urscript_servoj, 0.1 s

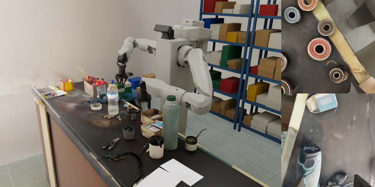R joints -75 -92 86 141 0 -28 69, 335 -293 177, 14 13 -98, 93 32 17, 49. L joints 47 48 -68 -127 -9 38 83, 332 33 96, -21 -28 -94, -83 56 1, 46. Camera 1366 1490 844, -53 -77 -34, -82 57 0
servoj([-1.3027, -1.6092, 1.5023, 2.4591, 0.0023, -0.4829, 1.2029]) # right
rq_move(115) # right
servoj([0.8140, 0.8393, -1.1844, -2.2186, -0.1622, 0.6674, 1.4573]) # left
rq_move(125) # left

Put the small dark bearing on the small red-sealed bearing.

servoj([-1.2995, -1.7210, 1.5084, 2.4285, -0.0599, -0.3932, 1.1689]) # right
rq_move(113) # right
servoj([0.9064, 0.7979, -1.2890, -2.2098, -0.1824, 0.6309, 1.4673]) # left
rq_move(126) # left
